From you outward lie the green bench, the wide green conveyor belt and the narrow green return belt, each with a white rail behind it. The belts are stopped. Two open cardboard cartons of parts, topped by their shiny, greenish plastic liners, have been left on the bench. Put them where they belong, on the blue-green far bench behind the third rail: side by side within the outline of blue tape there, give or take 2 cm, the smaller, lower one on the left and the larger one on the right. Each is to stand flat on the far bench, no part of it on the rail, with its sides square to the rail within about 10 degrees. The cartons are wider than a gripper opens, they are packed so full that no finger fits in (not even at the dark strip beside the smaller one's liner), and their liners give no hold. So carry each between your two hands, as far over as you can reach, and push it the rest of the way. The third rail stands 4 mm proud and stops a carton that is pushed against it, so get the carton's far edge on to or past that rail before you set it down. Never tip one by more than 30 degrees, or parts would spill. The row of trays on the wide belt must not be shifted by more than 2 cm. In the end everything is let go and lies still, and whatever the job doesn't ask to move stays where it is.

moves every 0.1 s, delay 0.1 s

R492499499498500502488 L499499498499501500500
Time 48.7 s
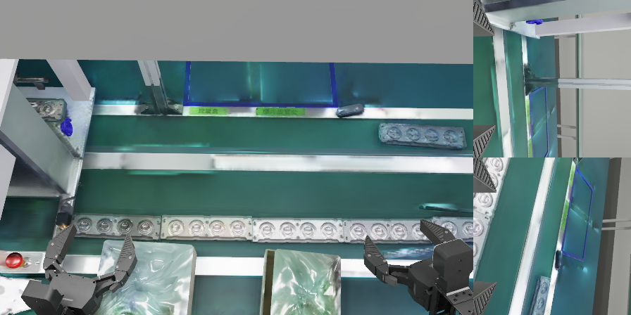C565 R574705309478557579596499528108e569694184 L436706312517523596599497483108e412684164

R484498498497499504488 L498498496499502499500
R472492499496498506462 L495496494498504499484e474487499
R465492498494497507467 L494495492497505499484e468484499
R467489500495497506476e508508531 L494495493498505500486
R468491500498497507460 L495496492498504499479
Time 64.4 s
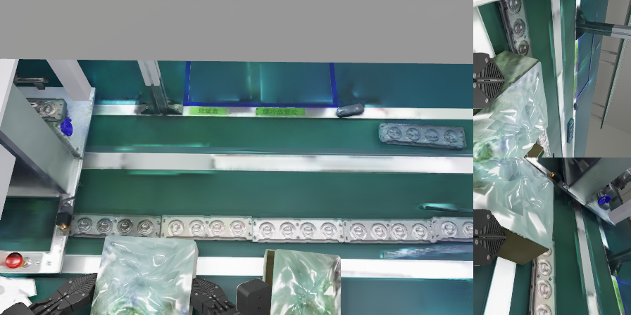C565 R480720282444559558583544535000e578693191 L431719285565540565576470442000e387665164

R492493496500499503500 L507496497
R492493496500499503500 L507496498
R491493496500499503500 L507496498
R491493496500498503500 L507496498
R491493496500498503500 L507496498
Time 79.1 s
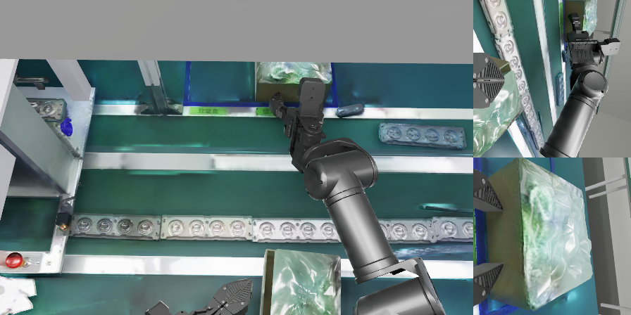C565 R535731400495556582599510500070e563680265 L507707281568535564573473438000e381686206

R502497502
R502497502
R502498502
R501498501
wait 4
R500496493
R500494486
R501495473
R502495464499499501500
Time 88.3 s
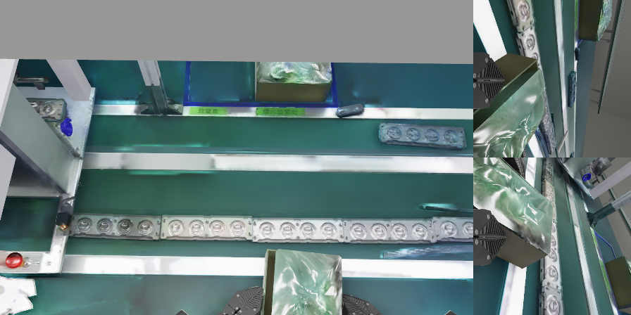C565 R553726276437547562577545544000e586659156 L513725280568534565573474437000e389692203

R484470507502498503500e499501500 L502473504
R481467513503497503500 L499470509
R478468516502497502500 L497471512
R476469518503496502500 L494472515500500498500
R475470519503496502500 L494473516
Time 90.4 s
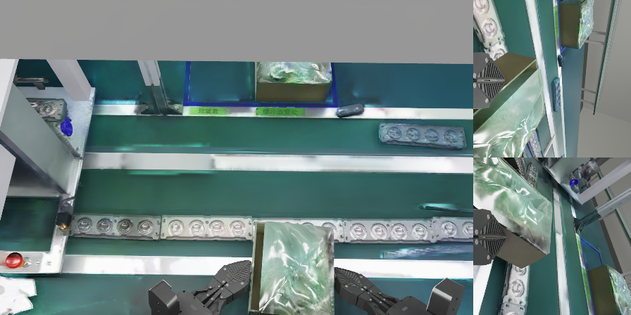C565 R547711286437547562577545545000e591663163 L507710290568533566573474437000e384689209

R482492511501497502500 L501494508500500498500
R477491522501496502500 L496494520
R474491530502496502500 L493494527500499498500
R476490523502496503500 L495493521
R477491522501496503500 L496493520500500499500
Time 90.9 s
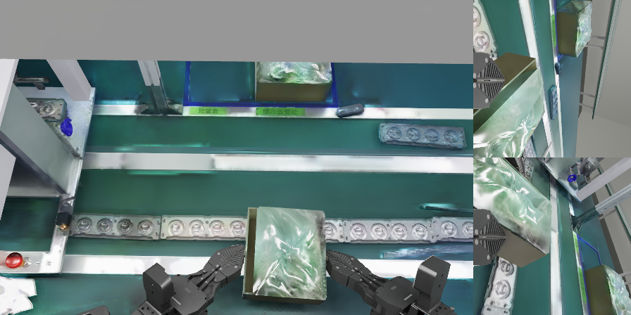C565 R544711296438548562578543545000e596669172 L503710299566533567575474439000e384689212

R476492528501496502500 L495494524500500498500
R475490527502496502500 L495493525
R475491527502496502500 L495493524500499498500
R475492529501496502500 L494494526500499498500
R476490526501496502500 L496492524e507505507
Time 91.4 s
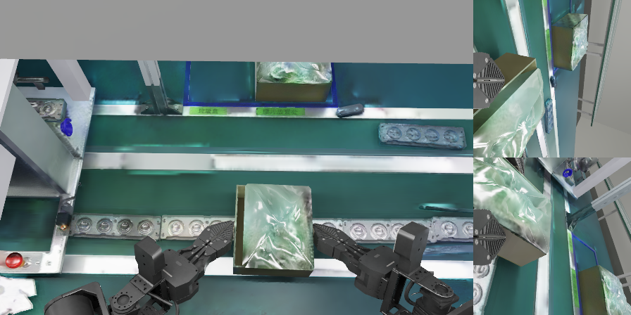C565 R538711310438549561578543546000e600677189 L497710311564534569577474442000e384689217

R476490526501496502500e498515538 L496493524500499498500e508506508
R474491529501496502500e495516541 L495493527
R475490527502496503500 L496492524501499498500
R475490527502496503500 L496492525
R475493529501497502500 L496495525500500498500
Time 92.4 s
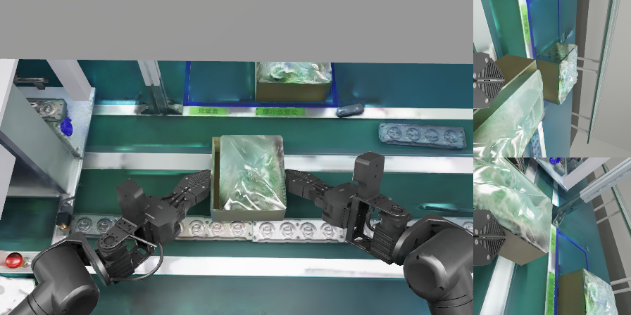C565 R526712339437551559578541548000e595686224 L485711339558534574582476448000e388691228

R472495528501496502500 L496498525500499498500
R472494525501496502500 L496498523
R472494525502496502500 L497498523500500498500
R471495528502496502500 L496498526500499498500
R472494525501496502500e479501528 L498497523
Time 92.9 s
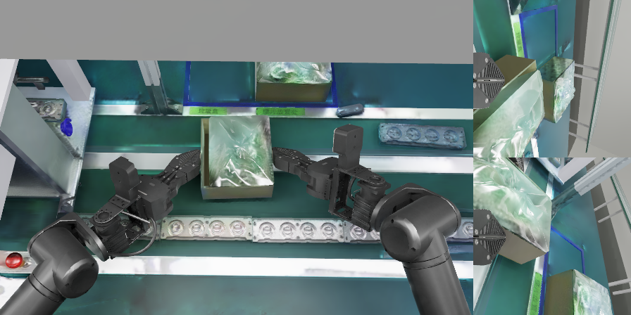C565 R520714354438552559578539549000e588686239 L479713352555535576584476451000e391692234

R472495526501496502500e478499528 L498498523501500498500
R470496528501497503500 L497499526
R472495523501497503500 L499498522501500498500
R473498523502496503500 L500501523
R473503527502497502500 L502506525
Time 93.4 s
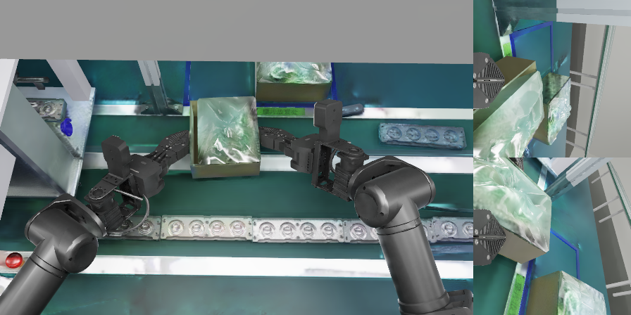C565 R513717368437552558578538550000e579685251 L472716366552535578585476454000e395692240

R475500517501497502500 L503504517
R478500511501497503500 L506504512
R480505512501497503500 L509508511501502498500
R481508507500497502500 L508511506
R483505501501497502500 L510509501
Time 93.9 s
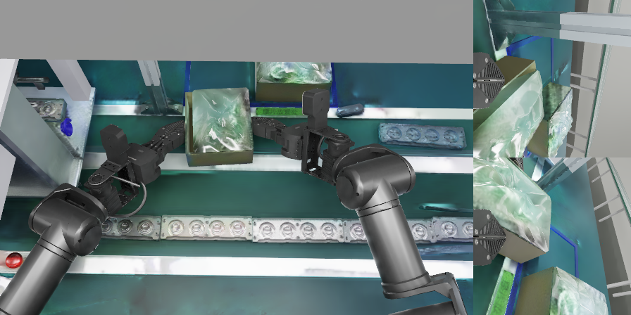C565 R509724377438552558578538550000e574683258 L468722374551534579586477454000e399691246

R489501499501498502500 L508504499500502499500
R493501498 L504504498499501499500
R497499497500499501500 L501501497
R500499496 L498501496499500500500
R503499496 L496501496
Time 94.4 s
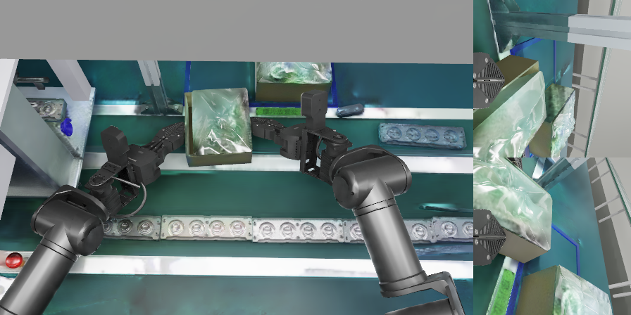C565 R509725377437552558578538550000e573683259 L468725375552534578585476454000e400692246

R505500498 L494499498
R506500500500501499500 L495498500
R507499499 L495497499
R507498498 L495497498
R508499498 L494498498e499502495
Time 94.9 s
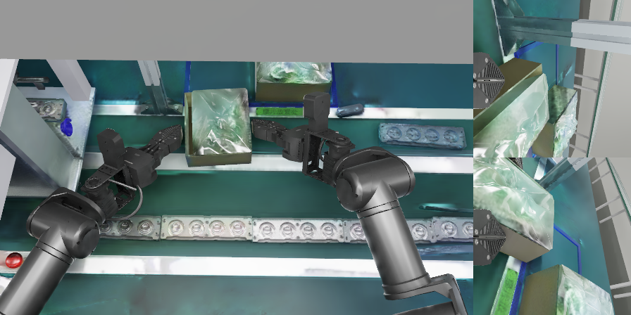C565 R510725376437552558577539550000e574683258 L466725373552535578586476454000e398692245

R505499499 L497498499
R502499500 L500498500
R501499501 L501498501
R502499501 L501498501
R502499501 L501498501
L500498501
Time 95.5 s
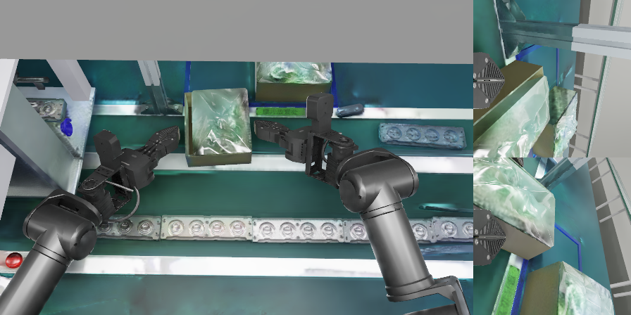C565 R512725376437552558578538550000e575683257 L465725373552535578585476454000e398692243

L500498501
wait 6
R502498493 L500501492500498501500
R505495485 L499501484499497501500
R510494475500500500514 L499505471497495501500
R512493470500500500506 L497506464497494501500
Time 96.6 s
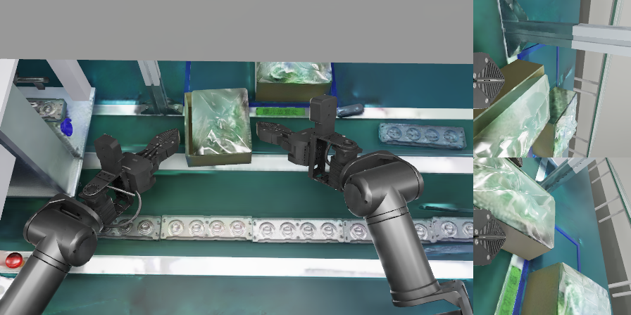C565 R513723372437552558578538550001e578684254 L464725369548536580588477458000e397693240

R512495471 L500506464497495501500
R511495472500500500511 L500506465496494501514
R512495471499500500513 L502504463497493501507
R512496473499500499511 L504506463497494502505
R513495474500500499526 L515507469496492502517
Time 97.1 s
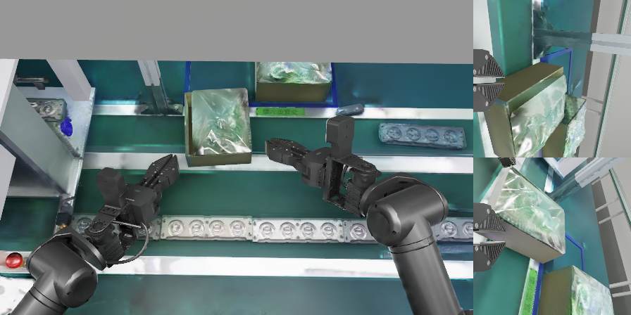C565 R519719359437552558578538550014e586686242 L464727352537541583593477470007e394695226

R513495472500500500524 L524506475495490502518
R511498478499500500517e506503480 L527504480496494500515
R510500481499500500529e504503482 L528504488496494501536e531514495
R509496480500500501524 L532506494496491502532e542517500
R510497477500500500518 L541504493496492501524
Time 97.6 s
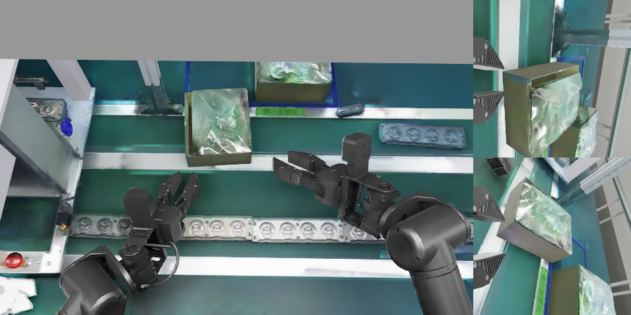C565 R525716348437552558578538550048e591687232 L474729344521548585597479487037e404701221

R513496474500500500529 L537504500496493502525
R515495470499500500525 L536504505497494501518
R516495470499500499536 L526502514498497500514
R515496472499500499525 L516503520499499500506e511497527
R510499479499500500522 L505501525e501494529
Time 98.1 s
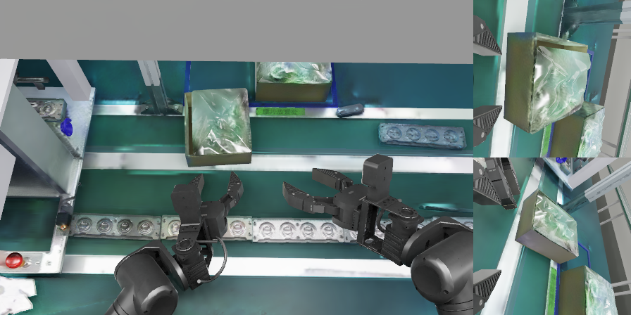C565 R532713335437552558577538551090e597685220 L490730347512553584598480499069e423705227

R506500486500500500513 L502501525
R502500493500500500506 L499501526
R501501497 L498501528
L495501533e499489530
L494500536e498487533
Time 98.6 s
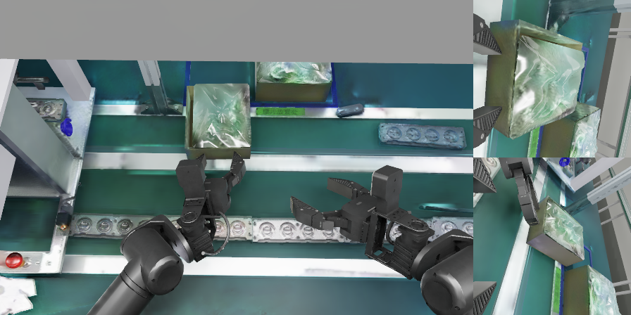C565 R534712331437552558578538551108e599683215 L491731360512553584598480499070e425702239

L494499539
L496500538
L497500525
L495500526
L497502532e504483528
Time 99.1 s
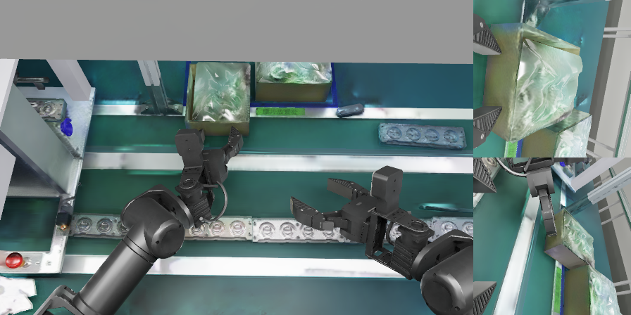C565 R534713331437552558578538551108e599683215 L489730376512553584598480498071e427696252

L497500526e500484525
L496498527
L499502528
L497500526
L497499522
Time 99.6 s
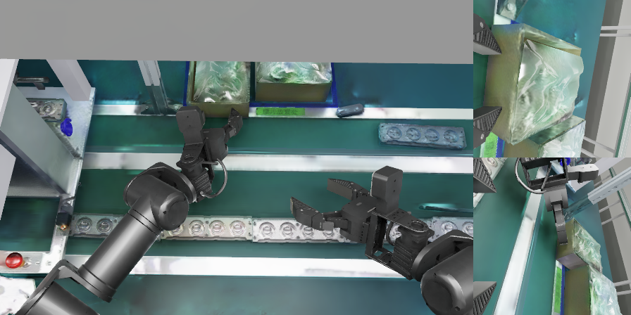C565 R534713331437552558578538551108e599683215 L489731389512553584598480498071e430689263

L497500519e505484517
L496499517e503484516
L496499514
L497501511
L498501508
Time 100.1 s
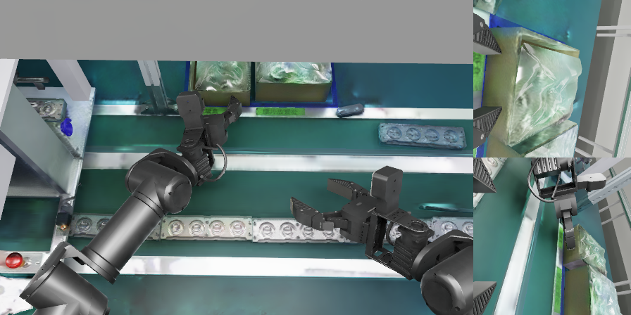C565 R534713331437552558578538551108e599683215 L488730397512553584598480499071e434682270

L498500507
L498500507
L498500508e501489509
L497500508e501488510
L496500506
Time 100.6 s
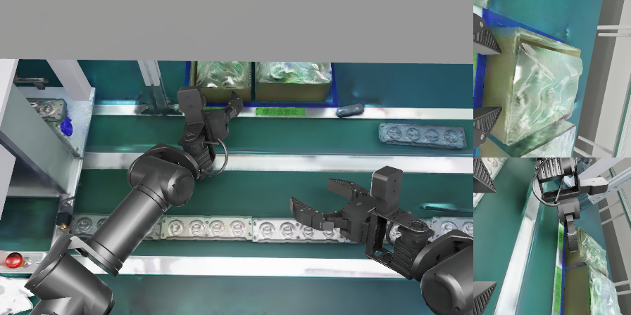C565 R534713331437552558578538551108e599683215 L489730401512553584598479499071e436679273

L496500503
L497501501
L497501500
L497501500
L497501501
L498501500
L498501500
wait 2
L499499496
L499497491
L502493480499501500512
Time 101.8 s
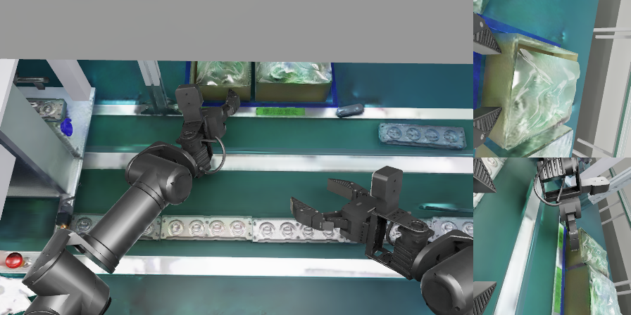C565 R534713331437552558578538551108e599683215 L487730401510552585598481500071e434679273

L504489472499501500512
L504480468500501499519
L504474464501502499513
L502466464501502499516e466506488
L501464464500502499511e470502490
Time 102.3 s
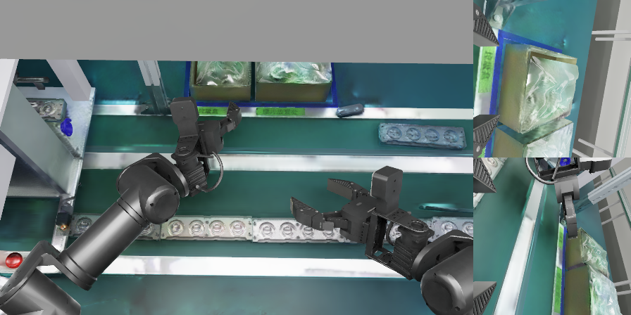C565 R534713331437552558578538551108e599683215 L485721387510553584598482500091e421685267

L503464467501502499513
L502468469501501499509
L501476478500501499508
L502483485500502499505
L502492493
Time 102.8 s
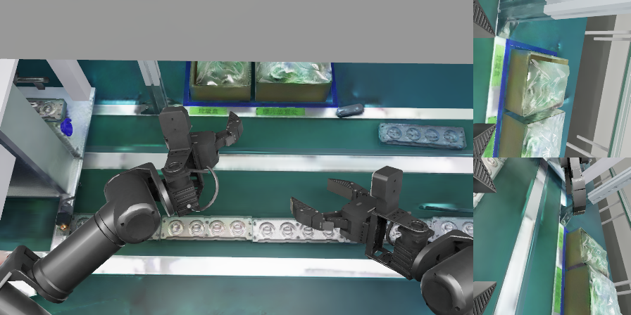C565 R534713331437552558578538551108e599683215 L485707373511553584598481499106e411685263

L502498497
L502500498
L503500498
L502500499
L502500499
L502499499
L502499499
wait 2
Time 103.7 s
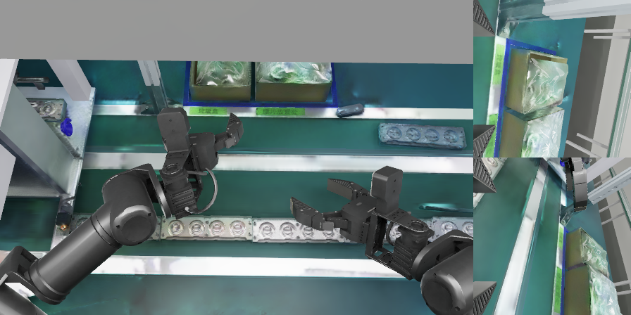C565 R534713331437552558578538551108e599683215 L485705372512553584598481499108e409685262

hold
hold
hold
hold
hold
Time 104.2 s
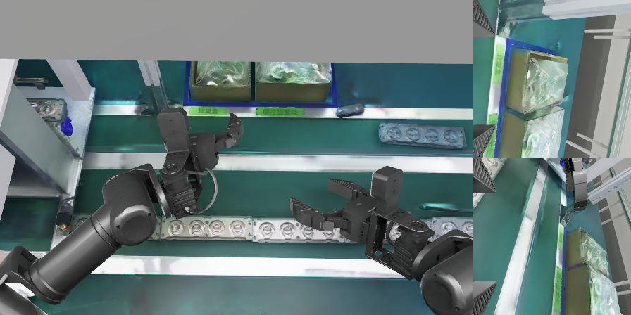C565 R534713331437552558578538551108e599683215 L485705372512553584598481498108e410685262

hold
hold
hold
hold
hold
